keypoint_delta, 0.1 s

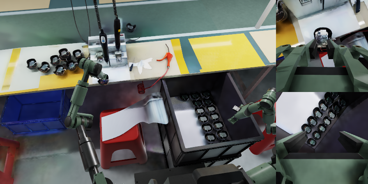R 644 1183 604, -5 96 28, 67 -17 72, 75. L -254 1036 821, 8 89 44, 98 1 -20, 23. Camera 1127, 0 83 56, 100 0 0

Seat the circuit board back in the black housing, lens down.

L504509511495500502506500499
